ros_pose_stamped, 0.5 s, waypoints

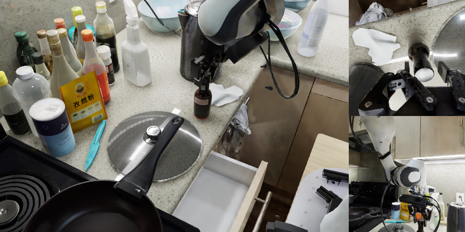R 459 -196 140, 17 -4 -99, 20 98 0, 56. Camera 166 477 669, 37 -64 -68, -86 -50 0
pose: {position: {x: 0.4589, y: -0.1961, z: 0.1404}, orientation: {x: 0.102, y: 0.991, z: -0.010, w: 0.085}}
gripper: {position: 0.0560}

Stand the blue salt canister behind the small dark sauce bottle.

pose: {position: {x: 0.4871, y: -0.1593, z: 0.1945}, orientation: {x: 0.130, y: 0.987, z: -0.014, w: 0.090}}
gripper: {position: 0.0562}
